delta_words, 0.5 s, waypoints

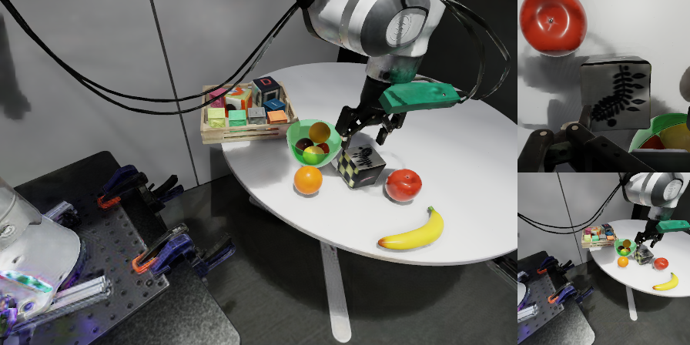R 243 381 465, -2 100 -4, -97 -3 -23, 88. Camera 493, 0 71 70, 100 0 0

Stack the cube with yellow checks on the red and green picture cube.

R right 15 down 12 away 2 tipaway 2 ccw 1 tipright 1
